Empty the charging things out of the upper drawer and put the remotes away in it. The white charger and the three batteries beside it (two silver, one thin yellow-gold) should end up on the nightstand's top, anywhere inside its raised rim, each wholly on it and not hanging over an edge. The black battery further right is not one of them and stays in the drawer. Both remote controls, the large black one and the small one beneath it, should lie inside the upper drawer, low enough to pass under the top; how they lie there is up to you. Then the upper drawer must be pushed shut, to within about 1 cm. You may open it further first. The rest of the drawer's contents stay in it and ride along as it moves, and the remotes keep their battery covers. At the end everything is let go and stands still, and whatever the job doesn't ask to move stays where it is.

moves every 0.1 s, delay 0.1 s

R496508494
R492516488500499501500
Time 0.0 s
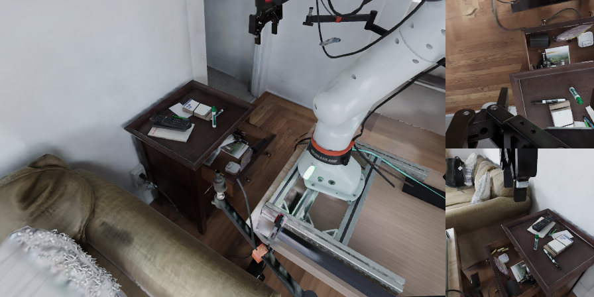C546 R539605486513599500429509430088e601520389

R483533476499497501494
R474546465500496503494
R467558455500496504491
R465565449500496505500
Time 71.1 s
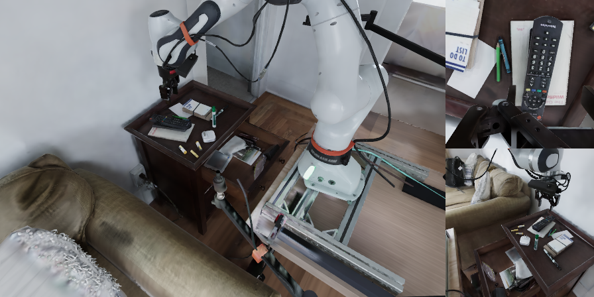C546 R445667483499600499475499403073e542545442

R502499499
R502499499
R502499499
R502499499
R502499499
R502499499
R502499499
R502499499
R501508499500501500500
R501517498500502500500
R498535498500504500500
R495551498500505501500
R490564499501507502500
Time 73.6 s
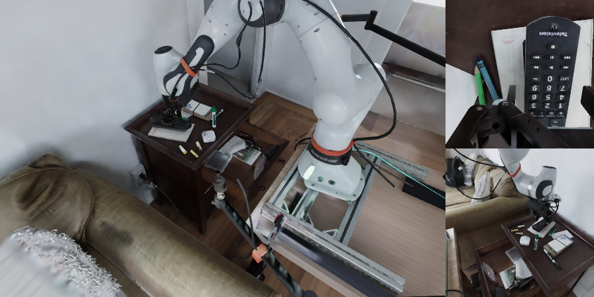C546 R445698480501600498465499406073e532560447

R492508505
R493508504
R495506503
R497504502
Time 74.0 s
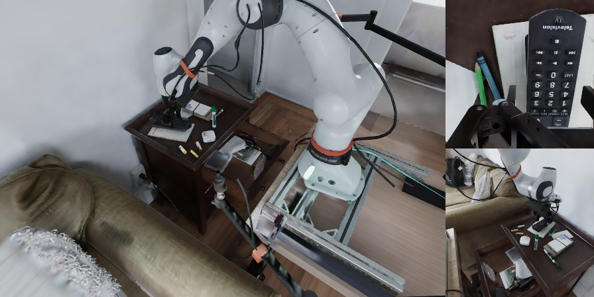C546 R443700481500600500465500407073e531562447

R499501501
hold
R500498500
R501498500
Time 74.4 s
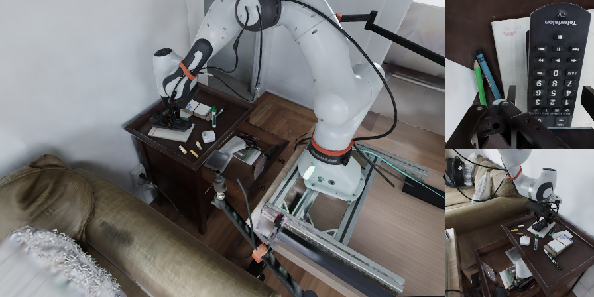C546 R443700482499600500464500407073e530563447

R501498499
R502499499
R502499499
R502499499
R502499499
R502499499
R502499499
R502499499
R502499499
R502499499
R502499499
R502499499
R501498499500499500460
R501498499500499500460
R501498500500499500460
R501498500500500500460
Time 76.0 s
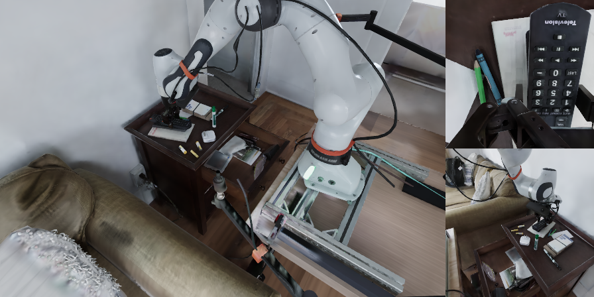C546 R443700482499600500464500407054e530563447

R501499500500500500460
R500499500500500500460
R500499500500500500460
hold
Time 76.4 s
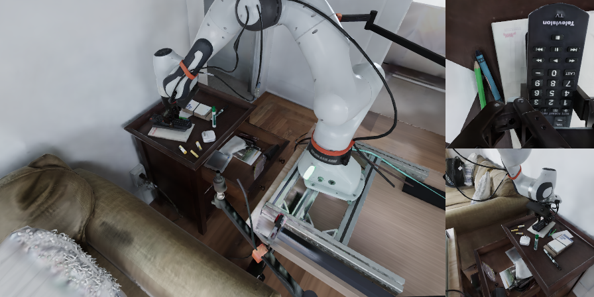C546 R443700481499600500465500406049e531562447

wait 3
R503489498
R507479495
R525467483499501498490
R542459471497503496490
R563463456495505493490
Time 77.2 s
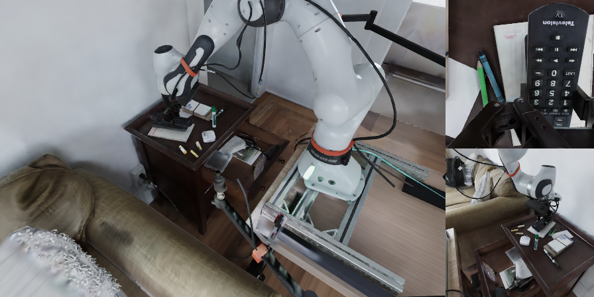C546 R446694479500600500465500406049e534556445

R578468446494507491490
R588474440493509489490
R591477437493509489490
R590477437493510489490
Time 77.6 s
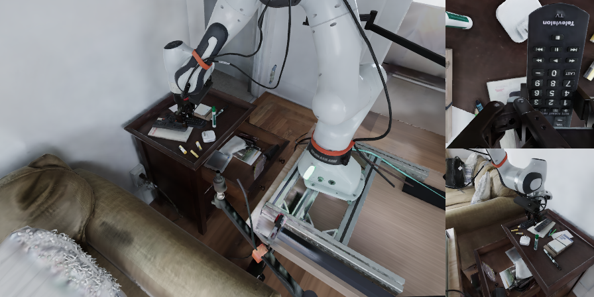C546 R465688467507600496461499408049e542543439

R588476438494510489490
R587475440494510489490
R585474441495509490490
R584474442495509490490
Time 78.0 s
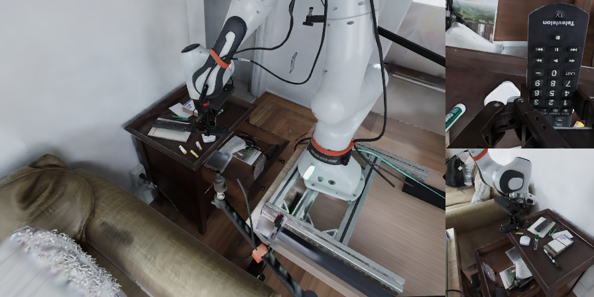C546 R493684447519597487452498412049e553530428

R583474443495509490490
R577489448495508489490
R571505452494507489490
R546534468494504491490
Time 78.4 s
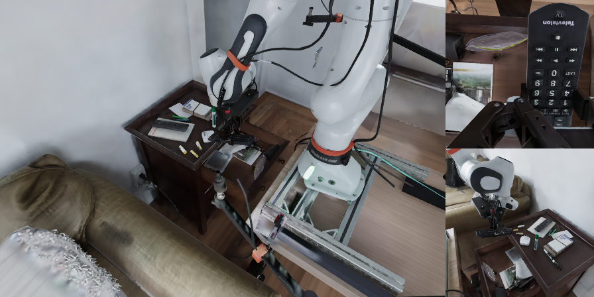C546 R515681432528594481446500416049e561524419

R522557481494504492490
R499573494494503494490
R486586499493503495490
R481585500493503497490e430571567
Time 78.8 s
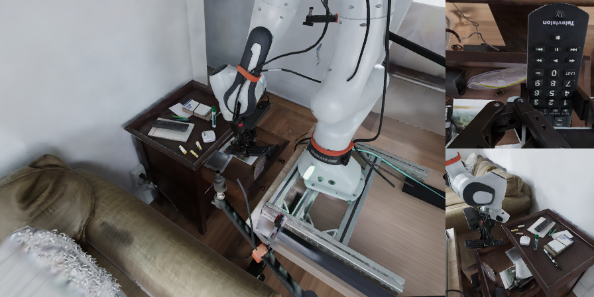C546 R528695427537590478445502416049e554530426

R480581500495503498490e435570552
R472569507501502504490
R465558514507501510490
R460548520512501515490
